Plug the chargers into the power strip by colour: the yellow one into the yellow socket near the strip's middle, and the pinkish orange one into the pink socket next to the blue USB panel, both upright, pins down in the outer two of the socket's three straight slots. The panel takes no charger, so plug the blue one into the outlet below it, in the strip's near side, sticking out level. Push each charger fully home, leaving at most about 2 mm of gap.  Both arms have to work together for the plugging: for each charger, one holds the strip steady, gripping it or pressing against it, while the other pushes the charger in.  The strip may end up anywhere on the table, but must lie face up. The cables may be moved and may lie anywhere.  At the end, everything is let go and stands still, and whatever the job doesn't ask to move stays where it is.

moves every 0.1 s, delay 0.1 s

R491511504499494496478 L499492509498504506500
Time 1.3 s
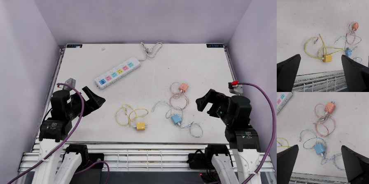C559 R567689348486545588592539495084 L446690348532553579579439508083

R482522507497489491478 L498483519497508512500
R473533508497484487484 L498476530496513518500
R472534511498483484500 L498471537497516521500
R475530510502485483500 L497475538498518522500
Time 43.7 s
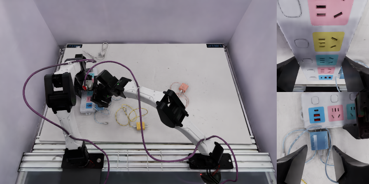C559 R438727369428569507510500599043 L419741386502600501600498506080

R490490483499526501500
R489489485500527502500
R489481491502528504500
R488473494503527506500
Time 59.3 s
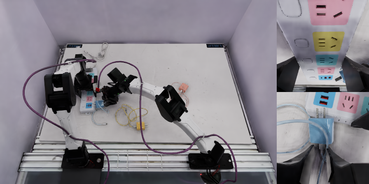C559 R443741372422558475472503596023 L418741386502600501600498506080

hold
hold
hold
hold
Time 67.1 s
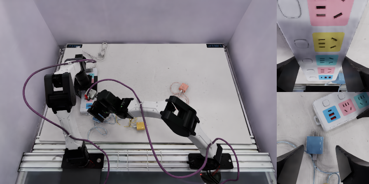C559 R437727355424558529537501593062 L419741385502600500600498507080

R501499504
R501501502
R501501501
hold
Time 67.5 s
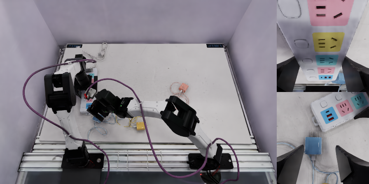C559 R437727356425558531538501592062 L419741385502600500600498507080

hold
hold
hold
R495509498500501501490
R492517496500501501490
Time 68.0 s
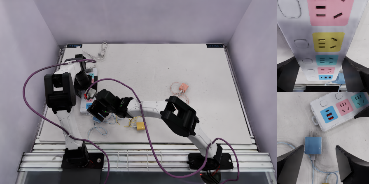C559 R437727356425559531538501592060 L419741385502600500600498507080

R491520496500502501492
R490519494
R488511490502500503500
R487503489502499504500
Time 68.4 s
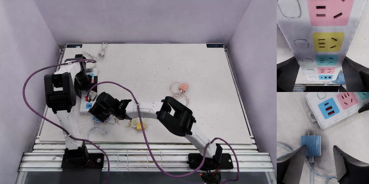C559 R437736356428561532541501591052 L419741385502600500600498507080

R488502491502499504500
R492505494502500503500
R495508498501500503500
R496509498
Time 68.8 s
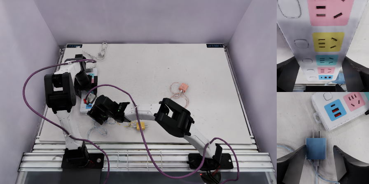C559 R434736354426559532540501592052 L419741385502600500600498507080

R497512497
R499515496
R500515496
R502514495
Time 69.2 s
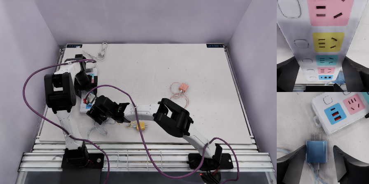C559 R433737355425557533540501591052 L419741385502600500600498507080

R503514495
R504513494
R504514494
R504513495
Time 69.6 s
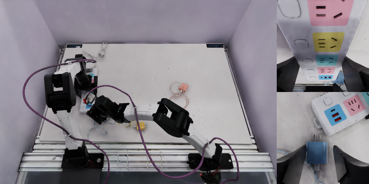C559 R433737355424556533541501591052 L419741385502600500600498507080

R504513494
R505512495
R501505497
R498495499
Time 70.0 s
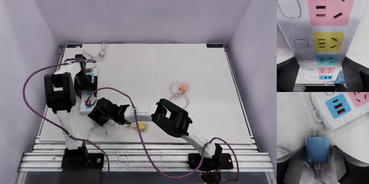C559 R435742354426560532540501592052 L419741385502600500600498507080

R496491501
R497491501
R497491502
R497492502
R497492501
R497492501
R497493501
R498493501
R498493501
R498493501
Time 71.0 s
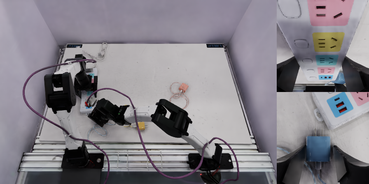C559 R434742353426559532540501592052 L419741385502600500600498507080

R498494501
R498494501
R498494501
R498494501
R498494501
R498494501
R499495501
R500496500
R500497500
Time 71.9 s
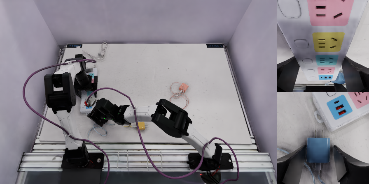C559 R434741354425558532540501592052 L419741385502600500600498507080

R500498500
R500498500
hold
hold
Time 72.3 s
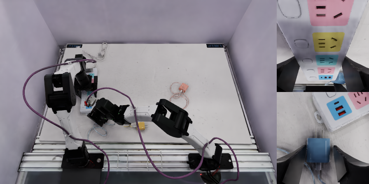C559 R434740354425558532540501592052 L419741385502600500600498507080

hold
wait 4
R500500499
R500500499500500499460
R500501499500500499460
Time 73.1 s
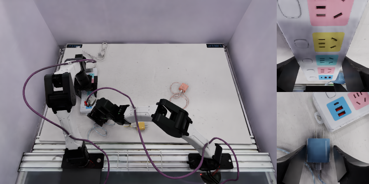C559 R434740354425558532540501592043 L419741385502600500600498507080

R500501499500500499460
R501501499500500499460
R501501499500500499460
R508495496
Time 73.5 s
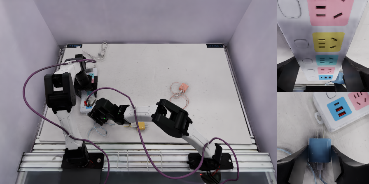C559 R434740353425558532540501592042 L419741385502600500600498507080

R515489493
R520488503500492500490
R523491515500485500490
R518500528500478499490
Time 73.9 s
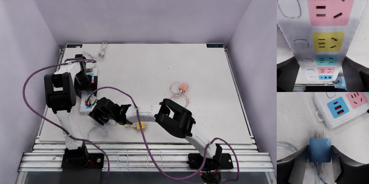C559 R436734352423556529536500593042 L419741385502600500600498507080

R519511535499475498490
R514515527498479497490
R505517517498479498490
R501528507496480496490
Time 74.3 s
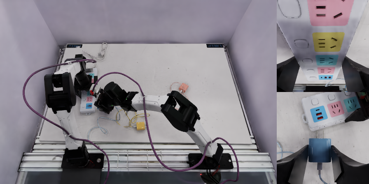C559 R440727367418553520522497598042 L419741385502600500600498507080

R502538501495481494490
R505541501494485493490
R509539505494488494490
R508534507494490495490
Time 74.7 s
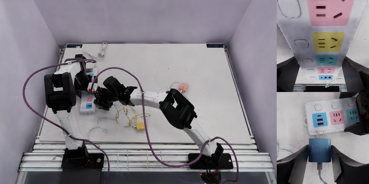C559 R438729367417555508507496600042 L419741385502600500600498507080

R506532506495490496490
R505532506495490496490
R506533505494490495490
R507534505494491495490
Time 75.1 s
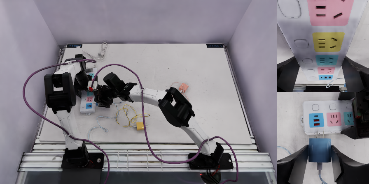C559 R436729370416554502500495600042 L419741385502600500600498507080

R509535502494493495490
R510535499493495495490
R509534497493496495490
R508532498493497496490
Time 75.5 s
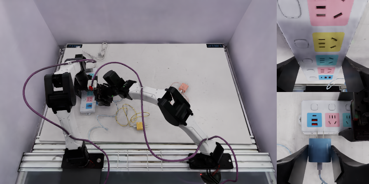C559 R437730371417555499496495600042 L419741385502600500600498507080

R508531498494498496490
R508531499494498496490
R508529499495499496490
R506521500496499497490
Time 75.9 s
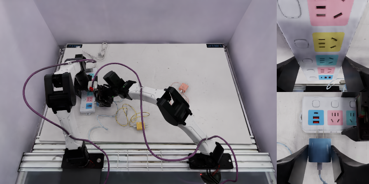C559 R438736371418557496494499600042 L419741385502600500600498507080

R503508499
R500498499
R498495499
R498495499
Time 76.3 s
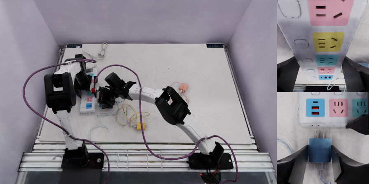C559 R439739371419559494493502600042 L419741385502600500600498507080

R499495500
R499496500
R499496500
R499496500
R499496500
R499496500
R499496500
R499496500
R499496500
R499496500
R499496500
R499496501
R499496501
R497497499
R495497497501500501490
R493497495
R491498495502499502490
R489498493502499502490
R490498494
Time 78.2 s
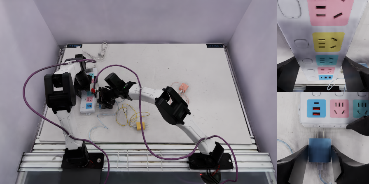C559 R438739370419558493493501600042 L419741385502600500600498507080

R492499496
R495499498
R496499500
R496500500
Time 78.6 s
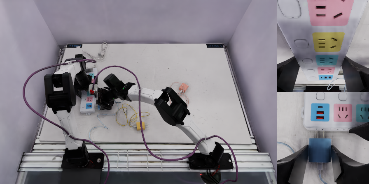C559 R437738369419558493492501600042 L419741385502600500600498507080

R496500500
R497500500
R497501500
R498501499
hold
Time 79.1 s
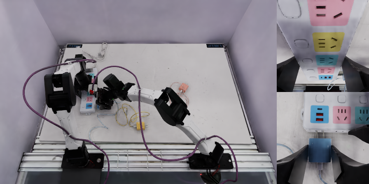C559 R436738369418557494492499600042 L419741385502600500600498506080

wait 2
R501501503
R502502506499501500490
R503502507
R502501506
R502502506
R501502505
R502502505
R502503504
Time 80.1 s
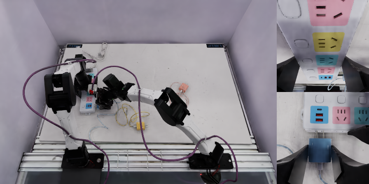C559 R436737369418557494492499600042 L418741385502600500600498506080

R502504503
R503505503
R503505502
R503506501
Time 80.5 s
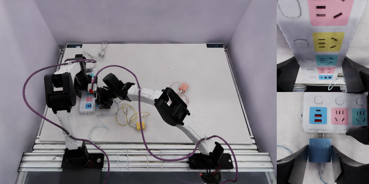C559 R436736370418556495493499600042 L418741385501600500600499506080

R503507500
R502507499
R502507498
R501505498
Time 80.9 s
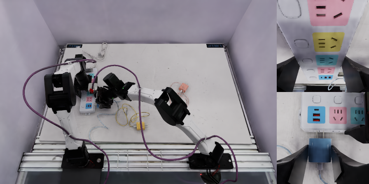C559 R436738370418557495493499600042 L418741385502600500600498506080

R501502498
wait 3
R501501500
R502502500
R502502500
R502502500
R502502500
R502502500
R501502500
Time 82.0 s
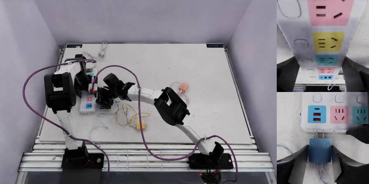C559 R437738370418557494493500600042 L419741385502600500600498506080

R501502500
R501502499
R501502499
R501502499
R501502499
R501502499
R501502499
R501502499
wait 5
R499499497
R497500495
R497499495
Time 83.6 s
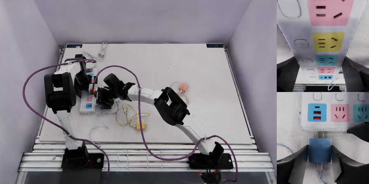C559 R437739370419558494493501600042 L419741385502600500600498506080

R496496496
R496496498
R496496498
R496495499
R496495499
R496495499
R496495499
R496495499
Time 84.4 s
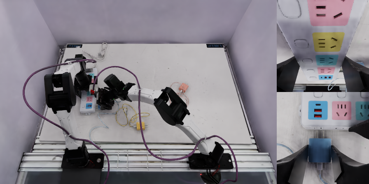C559 R437740370419558493493501600042 L419741385502600500600498506080

R496495499
R497495500
R498495501
R499496502
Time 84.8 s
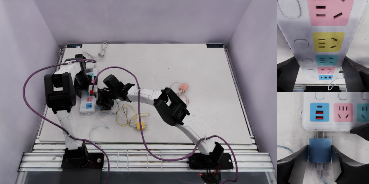C559 R437740369419558494493501600042 L419741385502600500600498506080

R500496502
R500496502
R500496501
R500496501
R500497501
R500497501
R500497501
R500497501
R500497501
R500497501
R500497501
R500497501
R500497501
R499497499500499501490
R498497497
R497497496
R497497495
R496497494
R496497493
R495498491
R494498490
R494497489
R493496489
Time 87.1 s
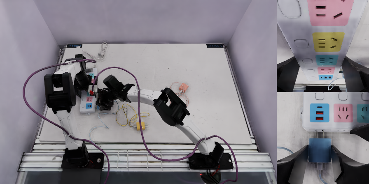C559 R436740369418558494493500600042 L418741385502600500600498506080

R493496493
R493496498
R494497500
R493496499
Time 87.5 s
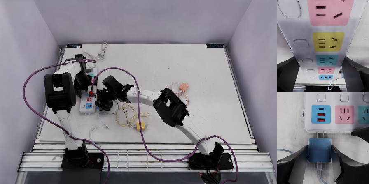C559 R436739368418557495493500600042 L418741385502600500600498506080

R494498499
R493498499
R493498499
R493498499
